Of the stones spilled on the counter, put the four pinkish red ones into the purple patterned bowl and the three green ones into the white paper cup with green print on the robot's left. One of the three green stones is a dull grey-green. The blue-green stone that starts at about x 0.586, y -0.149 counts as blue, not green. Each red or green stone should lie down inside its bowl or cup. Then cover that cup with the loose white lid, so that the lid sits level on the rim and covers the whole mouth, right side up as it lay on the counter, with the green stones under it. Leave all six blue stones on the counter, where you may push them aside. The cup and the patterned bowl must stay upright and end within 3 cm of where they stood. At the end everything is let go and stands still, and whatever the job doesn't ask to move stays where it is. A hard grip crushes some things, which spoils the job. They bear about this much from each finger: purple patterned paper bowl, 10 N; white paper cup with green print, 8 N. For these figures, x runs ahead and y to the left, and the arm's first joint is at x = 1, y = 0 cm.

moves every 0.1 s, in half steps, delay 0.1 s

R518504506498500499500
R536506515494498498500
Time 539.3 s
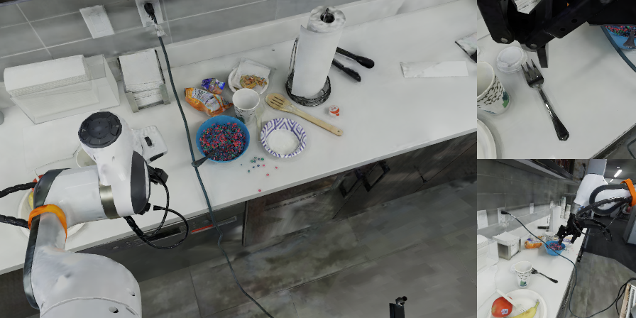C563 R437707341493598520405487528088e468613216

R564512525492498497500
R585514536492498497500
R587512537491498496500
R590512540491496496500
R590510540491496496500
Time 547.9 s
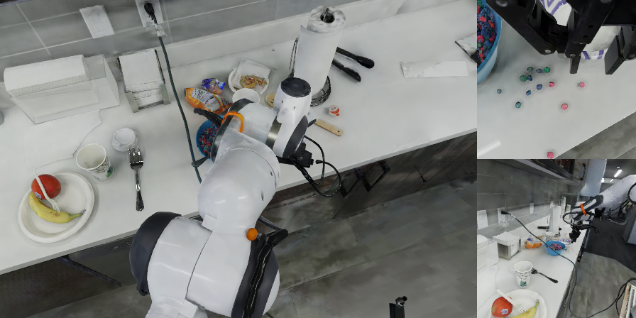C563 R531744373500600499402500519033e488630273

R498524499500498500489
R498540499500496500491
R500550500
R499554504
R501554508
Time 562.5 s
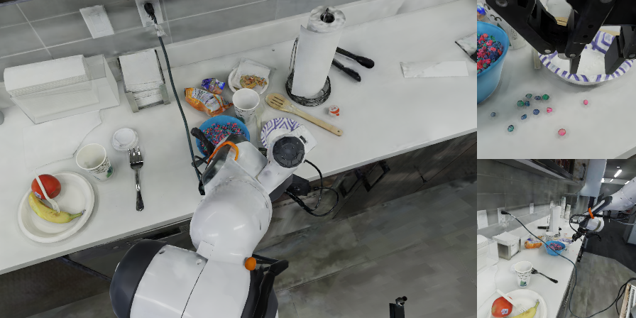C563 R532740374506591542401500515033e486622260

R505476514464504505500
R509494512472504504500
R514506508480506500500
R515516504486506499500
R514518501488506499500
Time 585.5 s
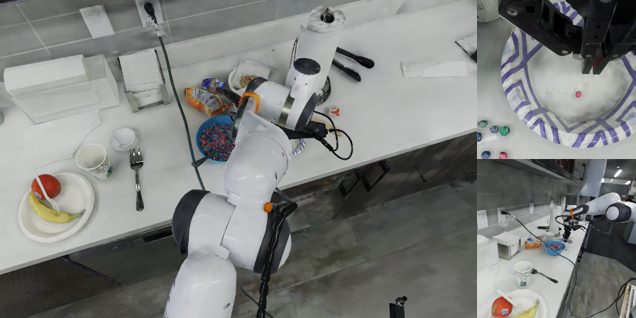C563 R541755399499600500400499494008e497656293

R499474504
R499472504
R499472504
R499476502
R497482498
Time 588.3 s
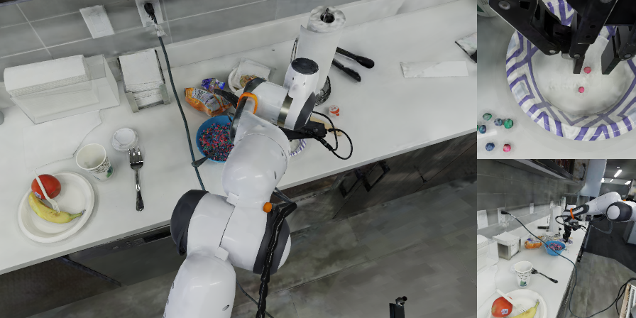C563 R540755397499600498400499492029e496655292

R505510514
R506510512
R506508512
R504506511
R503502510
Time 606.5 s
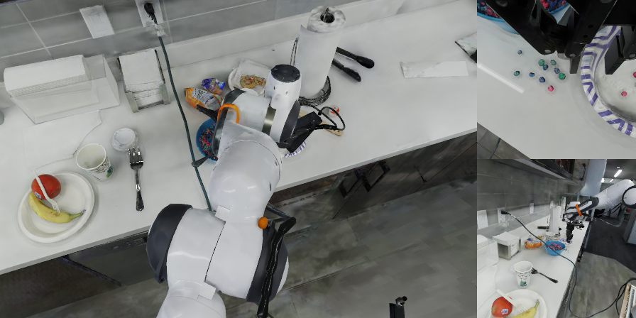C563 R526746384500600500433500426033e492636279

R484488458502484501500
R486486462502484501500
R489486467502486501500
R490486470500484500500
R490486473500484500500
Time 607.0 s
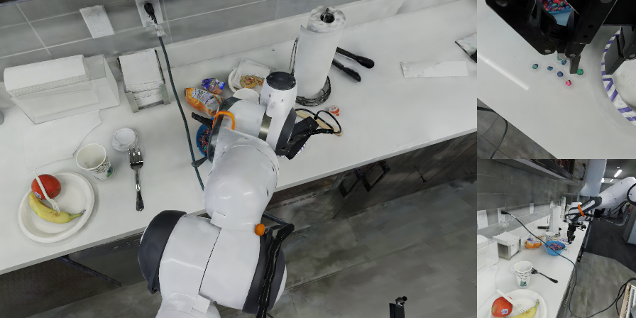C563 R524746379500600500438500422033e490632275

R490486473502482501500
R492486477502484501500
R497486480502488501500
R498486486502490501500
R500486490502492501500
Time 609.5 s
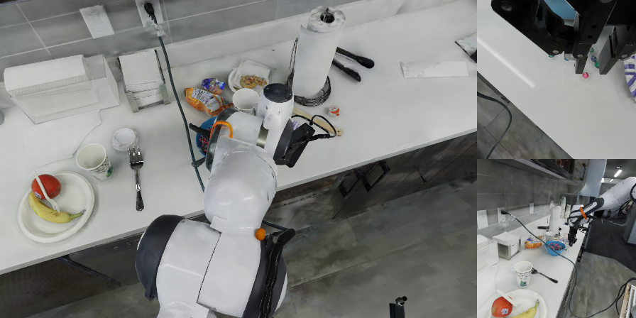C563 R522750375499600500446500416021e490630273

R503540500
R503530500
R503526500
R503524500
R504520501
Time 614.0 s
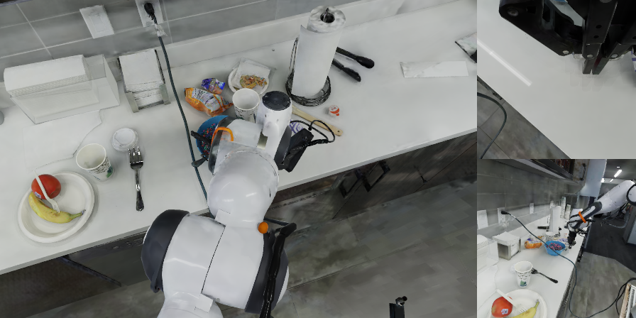C563 R523755376501600501444502417006e491633275

R535408571496484502495
R541448583496482505495
R541484583496482505495
R542514581496482505495
R538526573495482504495
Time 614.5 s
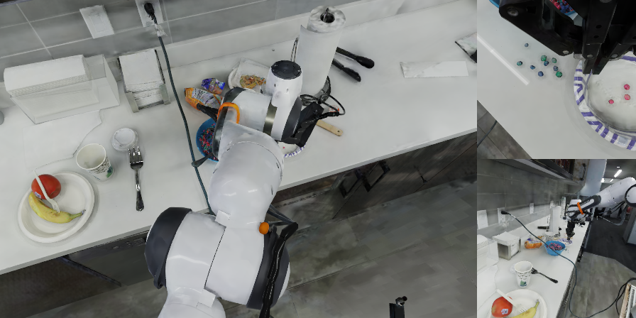C563 R529741387502600502450503414006e493635278

R534524565496482505495
R523510547496486505495
R513508532496486505495
R509508522496486505495
R504508515496486505495
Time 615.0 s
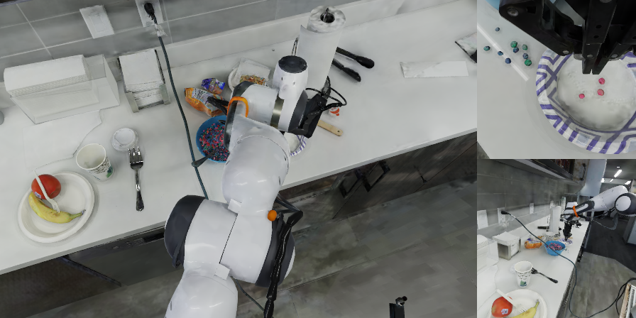C563 R534748396502600501456502410006e496646286

R502508511496488505495
R500504510498488506495
R498502509498488506495
R498500509498486506495
R497502508498484506495
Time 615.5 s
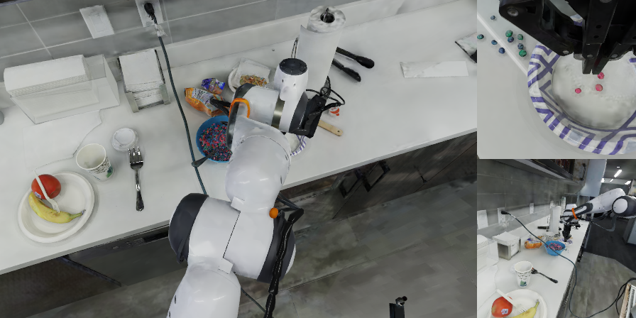C563 R535752396502600500460501408006e497649288

R497500508499486504495
R497496508499488504495
R496490509501492506495
R496486509501492506495
R494484511501494506495
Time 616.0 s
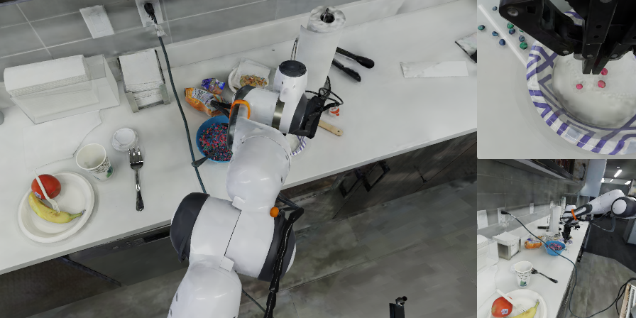C563 R535754396502600499464500407006e498650289

R496484509501494506495
R497486508501496506495
R499492502499498504495
R500496497
hold
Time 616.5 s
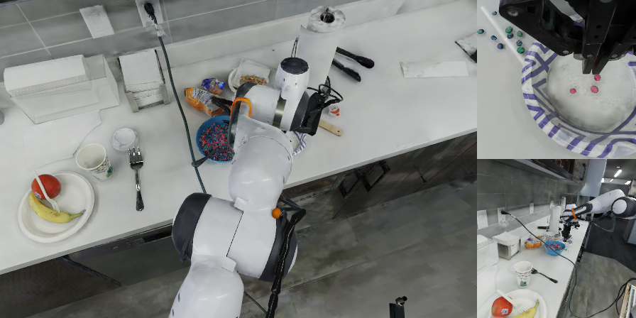C563 R535752398501600501466501406006e498650288

R496502499
R496502499
R496500499
hold
hold
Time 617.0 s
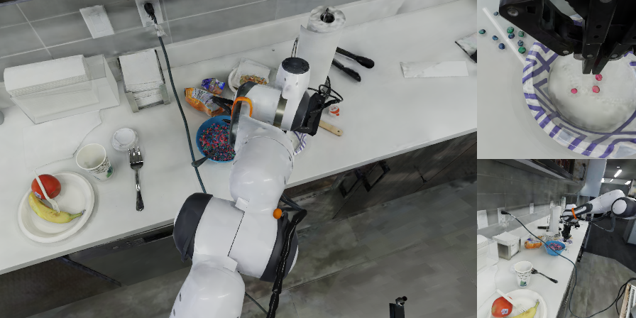C563 R535753397500600500466500406006e499651289

hold
R498508499
R498518499
R498524499
R499526502
R500520503502500501527
R501512506503500500527
R502504507503500500525
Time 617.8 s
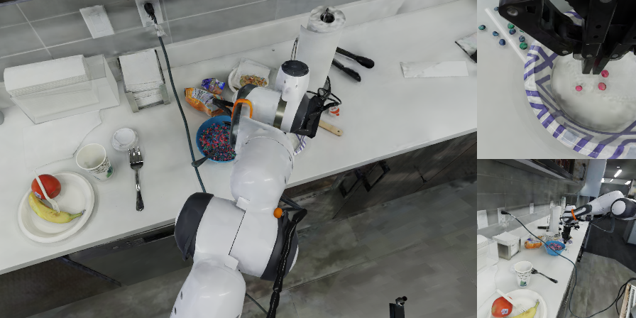C563 R534756397499600498466498406012e499652289

R501502508503500500516
R501502508504500498508
R502502507
R502502507
R501502506
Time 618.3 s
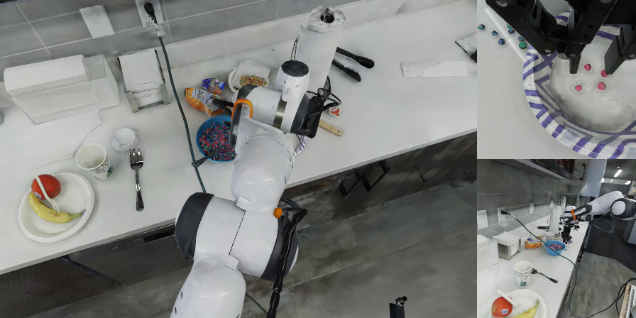C563 R534756397499600499466499406033e499652289

R500504503
hold
hold
hold
R495480494499498504500
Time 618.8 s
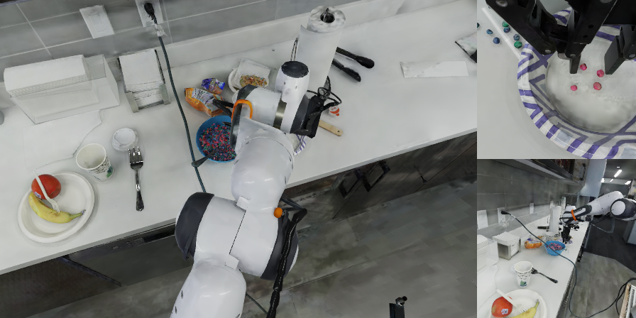C563 R535756398500600500466500406033e499652289

R493458490501496508500
R474430471504490518500
R457406451505484526500
R441418426503482532500
R434440411502482531500
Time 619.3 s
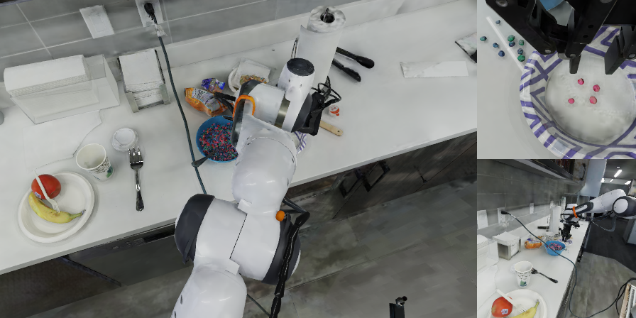C563 R532750398492600504471502404033e500649287

R435464409500484527500
R449482425497488518500
R453488435498488516500
R458490446500488517500
R461488451502490517500
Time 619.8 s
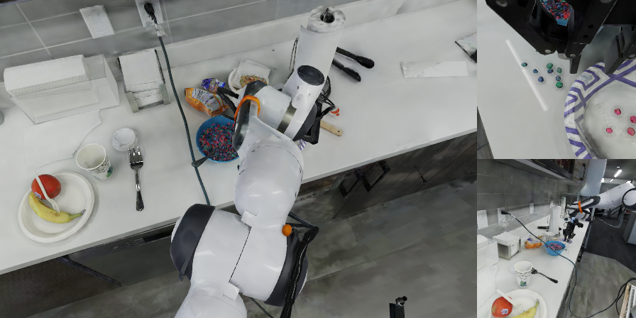C563 R524745388479598504479499402033e500640279

R468486456502490517500
R474484461502492514500
R476484465504492515500
R477482468504490515500
R477482468504488518500
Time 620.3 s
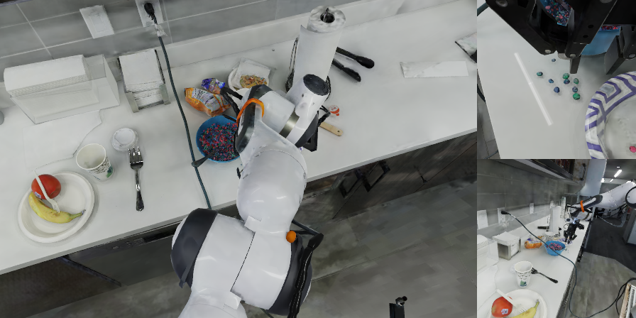C563 R519746384470595505483500401033e501637276

R477482468503488520500
R480482470501490516500
R483482472499494512500
R484482478498496506500
R484482481498496506500
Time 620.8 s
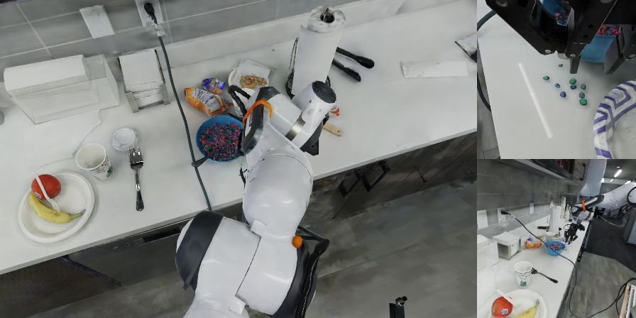C563 R518746382464593506488501401033e503637274

R484482481498496506500
R487482480496496505500
R492482481
R495486486
R498492493
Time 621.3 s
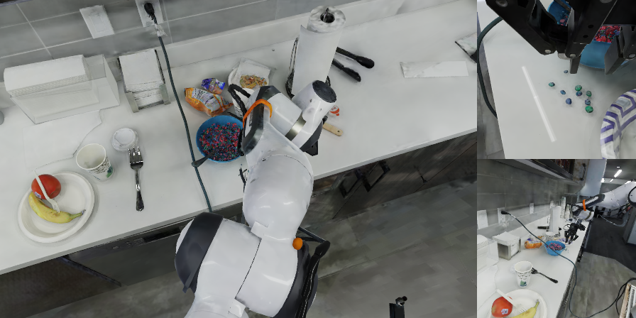C563 R516744380462592504489500401033e503636274

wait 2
R499504502
R500504503
R502502504
R502502504
R502502504
R502502504
R502502504
R502502504
R496516505502500501487
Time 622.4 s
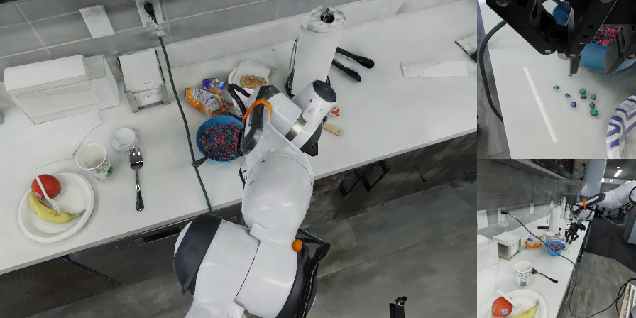C563 R516743379461592503490499401033e503636273

R489528504502500501487
R484544505502500501489
R480556507
R478556509
R480552510
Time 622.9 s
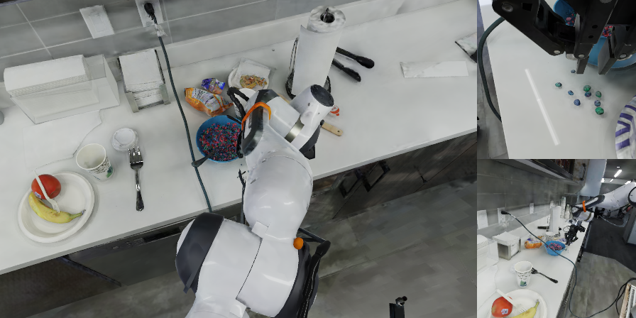C563 R514748378460592503490498401019e503637274

R483544510
R486536512
R489530512
R490526510
R490524510
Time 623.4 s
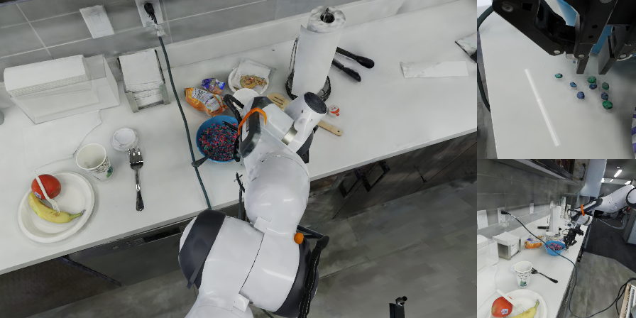C563 R511754378460591502490498401019e504639276

R491524508
R493522510
R493522510
R493520510
R494518511
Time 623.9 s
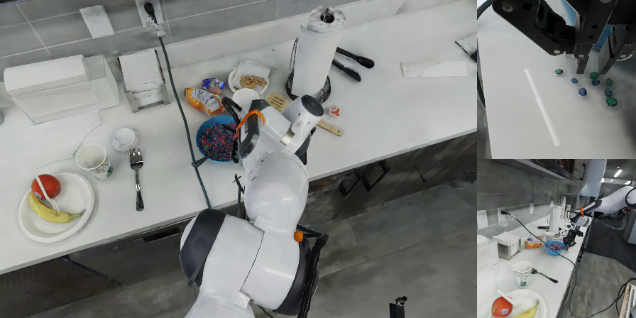C563 R510757378460591503490498401019e504639276

R494516511
R494514511
R496514509
R496514509
R497512510
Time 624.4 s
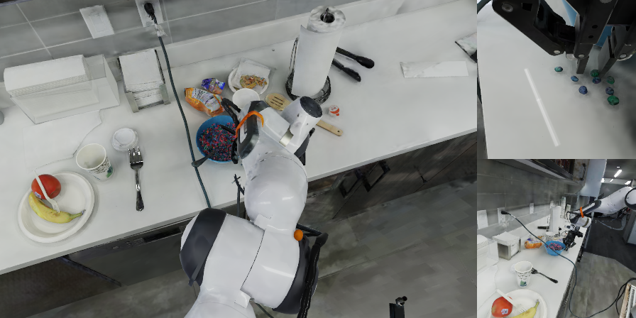C563 R509758379460591503490498401019e504640277

R497510510
R497510510
R497510510
R497508508
R499506504
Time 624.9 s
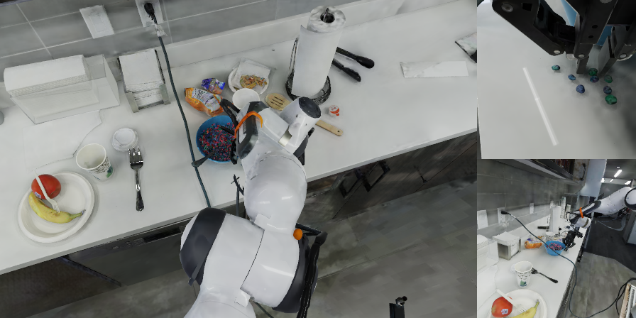C563 R509759380460592504490499401019e504640277

hold
R503504500
R503504500
R503504500
R503504500
R503504500
R503504500
R503504500
R503504500
R503504500
R503504500501498498481
R503504500501498498481
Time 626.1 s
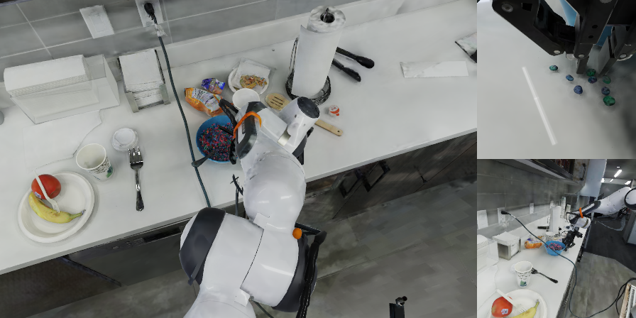C563 R509759380460592504490500401019e504640277

R501504498500498497483
R499498494498498499492
R499498494498498499492
R499498494498498499492
R499498494
R499498494
R499498494
R499498494
R499498494
R499498494
R499498494
R499498494
R499498494
R501498496
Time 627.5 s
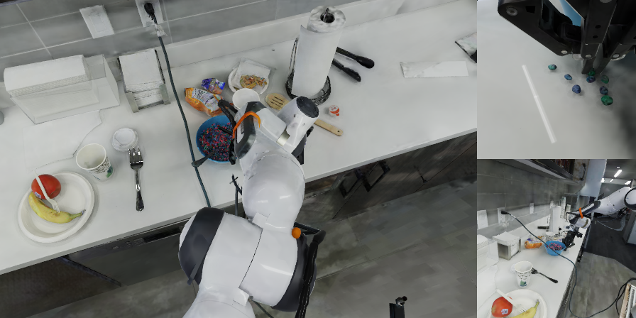C563 R509759380461592504490500400009e503640277

R501498496
R501498496
R501498496
R501498496
R501498496
R501498496
R501498496
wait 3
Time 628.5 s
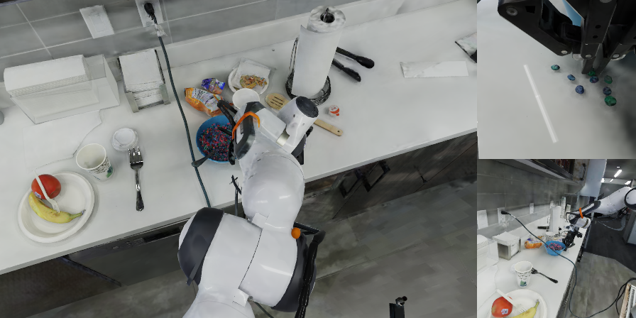C563 R509759379461592503491500400009e503640277

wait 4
R500498503
R499498504
R499498504
R499498504
R508480503
R513462502
R527428500
R539400501
R526374495
R510360487
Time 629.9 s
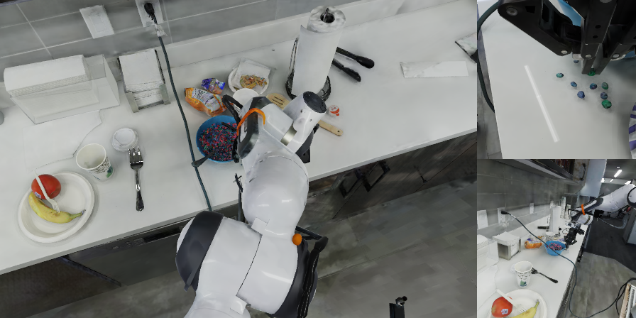C563 R513751378462592503490499400009e502636274

R463370473501500498492
R421382461501502496492
R397412461
R390434460501504496492
R396450462499504494492
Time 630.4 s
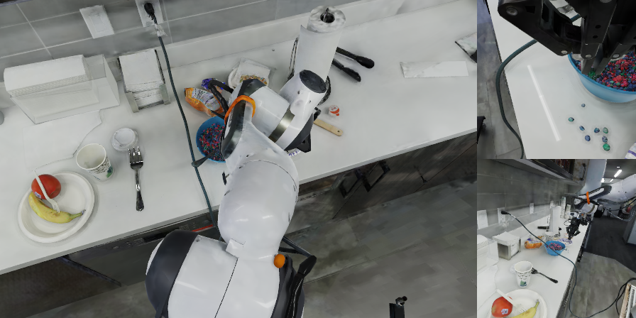C563 R507729373465594502491499400009e494626264

R426468475501506496492
R426476485504506495492
R422478491504506495492
R408478499506506495492
R426482505506506495492
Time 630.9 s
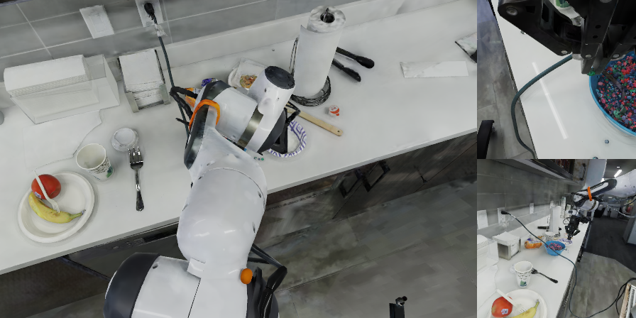C563 R492723367469595499491496400009e485620257

R421484509506506495492
R418486509506506495492
R409488512508506493492
R428490513506506495492
R425492514508504493492
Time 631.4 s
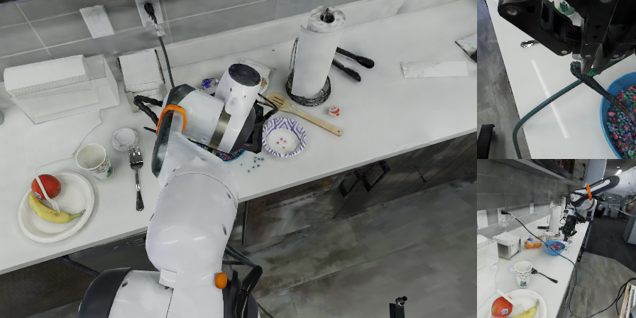C563 R477721365473596499490496401009e479618254

R422492517506504492492
R412494517507504490492
R430496517506504492492
R427496518507504490492
R424496518507504490492
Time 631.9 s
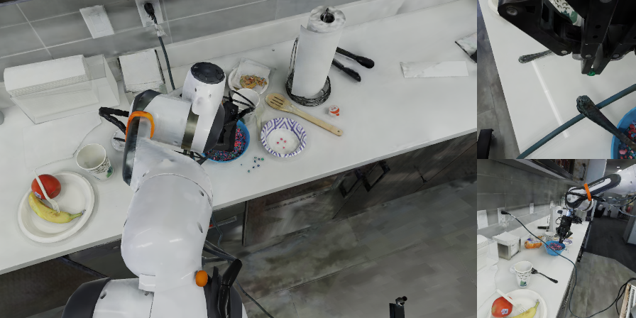C563 R462721365476597499489496401009e475617252

R413494520506504489492
R430494520506504492492
R424494521506504492492
R422494524508504493492
R410494528506504492492
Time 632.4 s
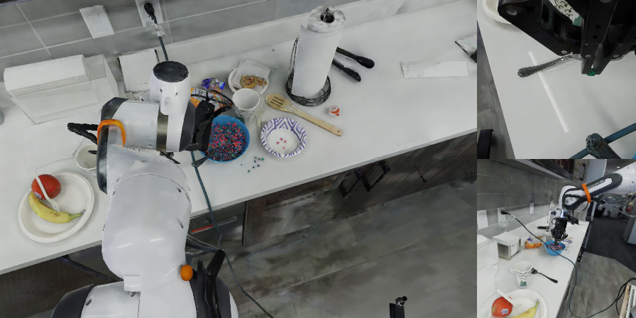C563 R449721365482598499487497401009e472617252

R424494528506502495492
R417494531505502496492
R413494537505502496492
R401496539505502496492
R417496538
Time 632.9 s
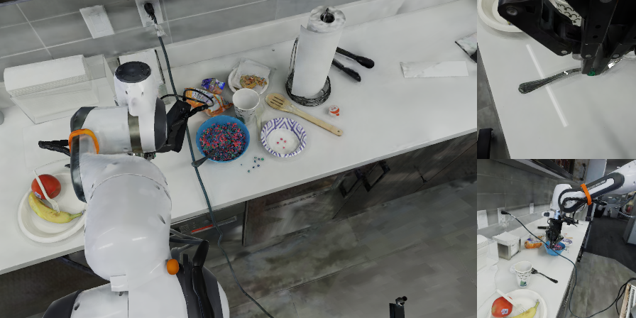C563 R436720364489599499486498401009e470617253

R411498536503502500492
R408498536504504498492
R397498535502504497492
R412498532
R409500529501502498492
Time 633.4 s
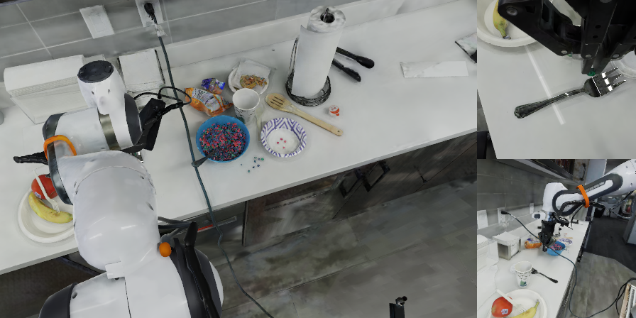C563 R422721365493600501485500401009e468619258

R408502526500502497492
R402504524498502496492
R396508522496502495492
R400510520496504495492
R412510522498504496492
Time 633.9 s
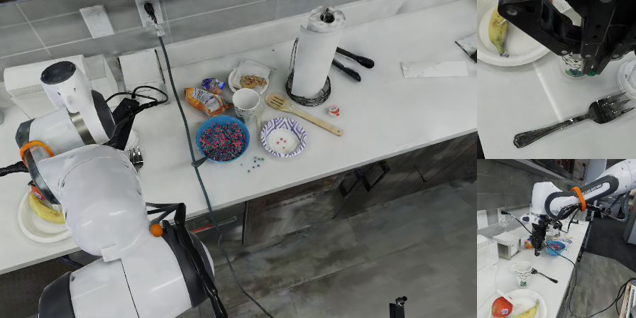C563 R408722365498600501485501401009e465622264

R435508524
R446506522
R453506523
R453506520
R454506518
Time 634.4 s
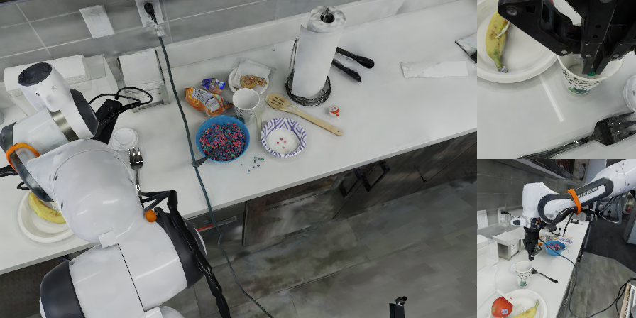C563 R399724365500600501484501401009e463625269

R458504516
R461504516
R462504517
R462504517
R464504515
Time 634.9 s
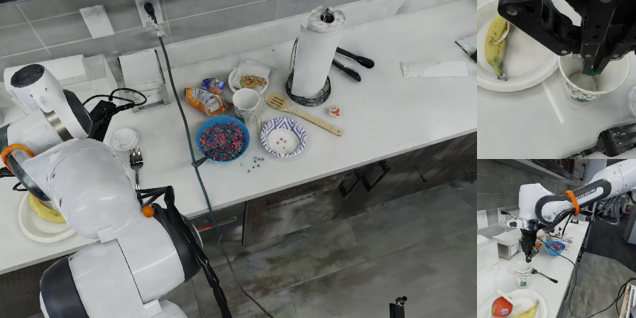C563 R394725365500600501484501401009e461627270

R470502517
R475502516
R480500517
R481500516
R481500516
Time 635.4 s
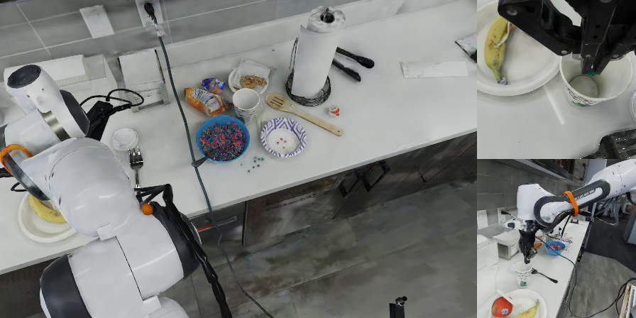C563 R393725365500600501484501401009e461628271

R481500516
R484500515
R489500512
R494500508
R499500504
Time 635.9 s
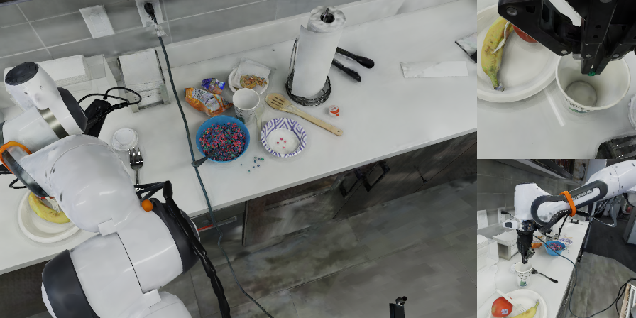C563 R390725367499600500483500401009e460629273

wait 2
R502498497
R502498497
R502498497
R502498497
R502498497
R502498497
R502498497
R503520500
R502542501
R502562501
R496576502
